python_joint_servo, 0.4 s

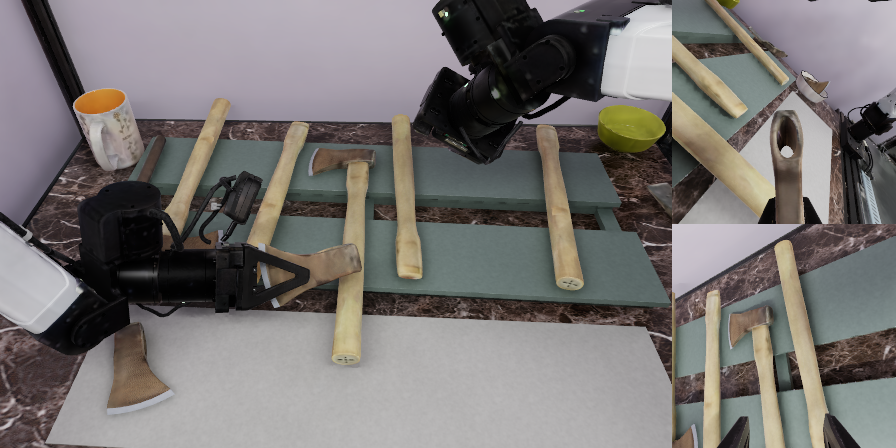R joints 47 113 100 -38 16 57, 415 -73 201, 64 22 -74, -18 -89 -42, 47. L joints -35 97 23 59 42 -32, 240 96 125, 20 -96 -19, -70 -28 66, 13. Camera -120 30 562, 71 4 -70, 5 -100 -1
right.servo_j([0.816, 1.968, 1.752, -0.657, 0.283, 0.989])
right.gripper.move(0.047)
left.servo_j([-0.604, 1.694, 0.405, 1.035, 0.736, -0.554])
left.gripper.move(0.013)

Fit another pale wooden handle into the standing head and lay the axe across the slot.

right.servo_j([0.835, 2.443, 2.353, -1.252, 0.231, 0.799])
left.servo_j([-0.467, 1.577, 0.289, 0.934, 0.839, 0.140])
left.gripper.move(0.000)
